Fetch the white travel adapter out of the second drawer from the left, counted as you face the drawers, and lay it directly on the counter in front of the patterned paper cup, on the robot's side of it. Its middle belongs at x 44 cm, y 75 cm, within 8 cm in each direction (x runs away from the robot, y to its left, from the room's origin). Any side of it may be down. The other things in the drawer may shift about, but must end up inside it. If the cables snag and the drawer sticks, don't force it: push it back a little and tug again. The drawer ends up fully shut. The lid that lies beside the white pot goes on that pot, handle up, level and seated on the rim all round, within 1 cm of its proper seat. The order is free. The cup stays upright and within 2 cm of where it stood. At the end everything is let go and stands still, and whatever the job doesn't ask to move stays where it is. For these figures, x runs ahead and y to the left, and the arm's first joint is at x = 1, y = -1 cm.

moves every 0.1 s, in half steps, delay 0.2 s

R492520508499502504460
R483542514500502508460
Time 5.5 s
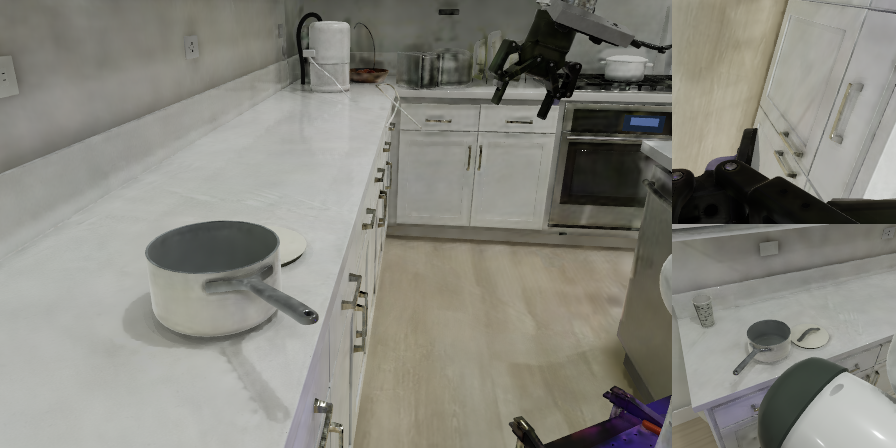C521 R575545490470595500406470486087e617483371

R465578528500506516460
R454608539499506523463
R447632547498506529472
R442644552499506531481
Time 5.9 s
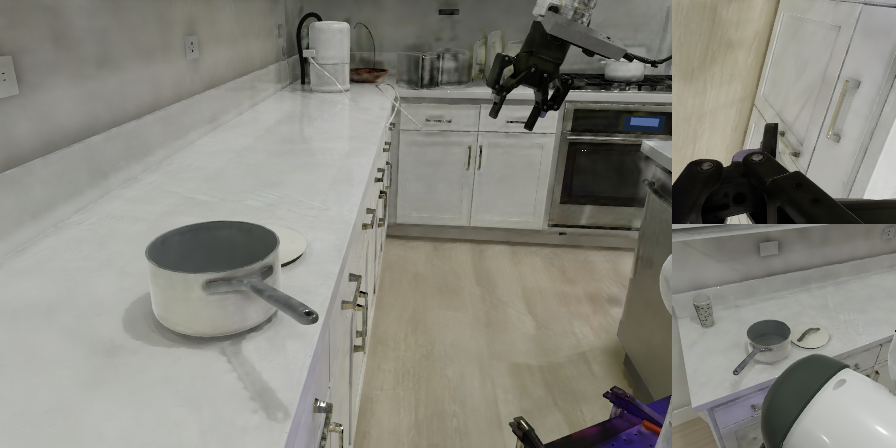C521 R572552493466594501407467488062e616483373

R441648555501508531490
R441646555501508531500
R439644557501508531500
R442642558501508531500
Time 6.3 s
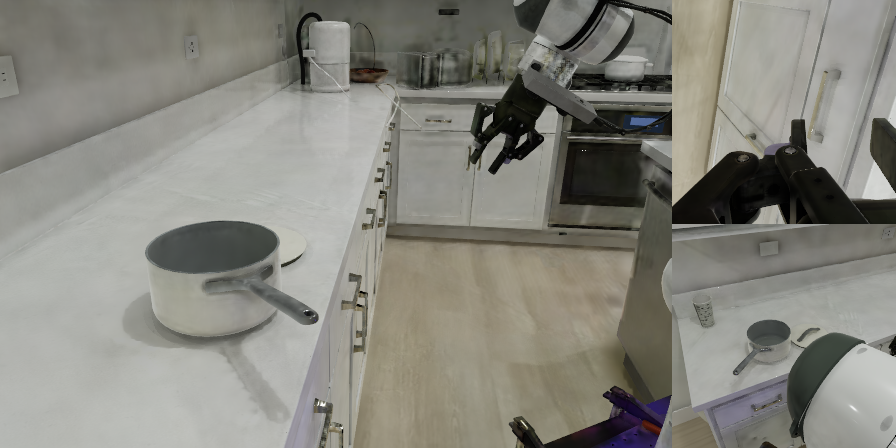C521 R563573499452588501412452493039e613483383

R442644562502508528500
R443646564502508528500
R441646567502508526500
R441644575504508526500
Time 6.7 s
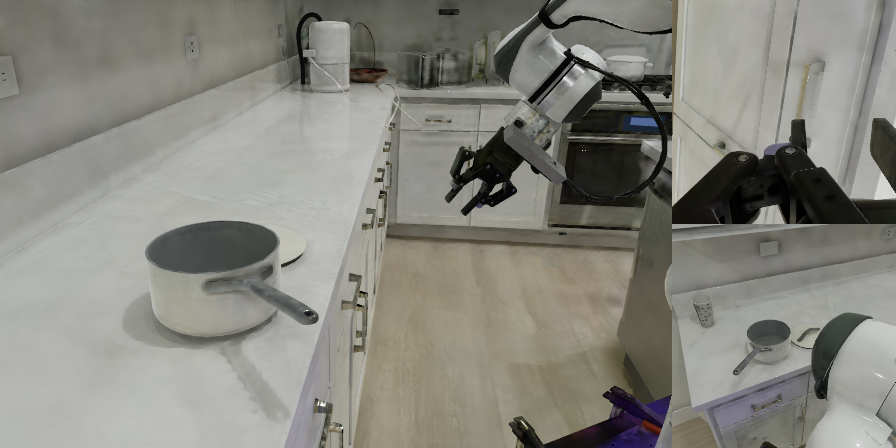C521 R555592505439579503420439497039e606485397

R434642579504508528500
R426642579503508530500
R413638575503508532500
R406632575502506534500
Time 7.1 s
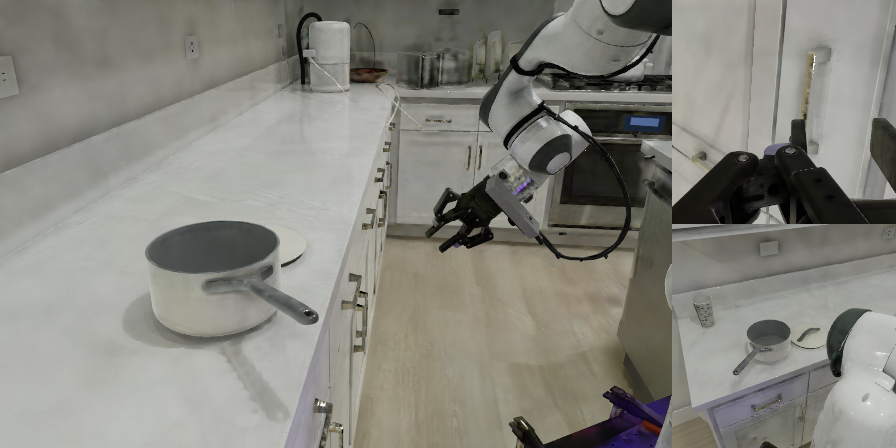C521 R546616512428569507431428502039e595494417

R391622572502506534500
R383612570502508536500
R377594563504508534500
R380578556503506532500
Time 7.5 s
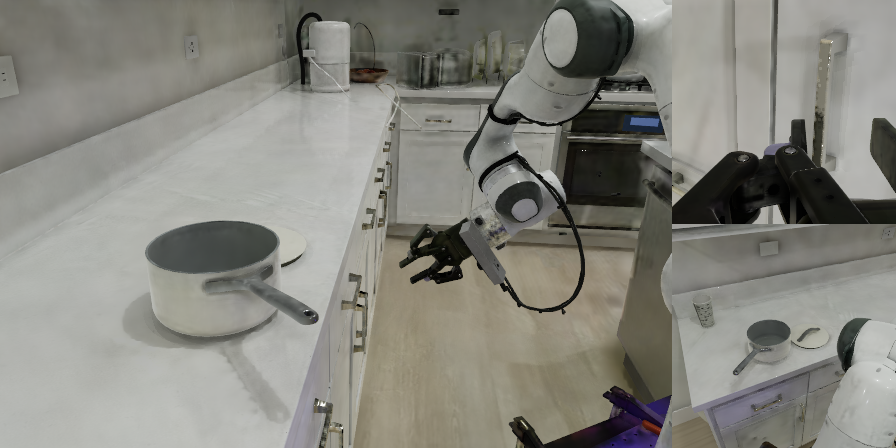C521 R532637519419557510443418506039e588509434

R396556548503504524500
R414536544504504518500
R431522540505502513500
R441516536506502509500
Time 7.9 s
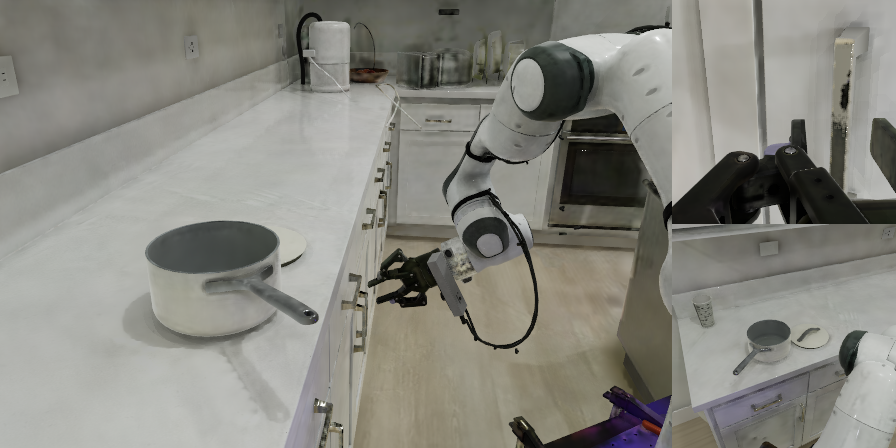C521 R516650523412547512454412508039e583523443

R458510530505502505500
R472506523
R484502520
R489500517
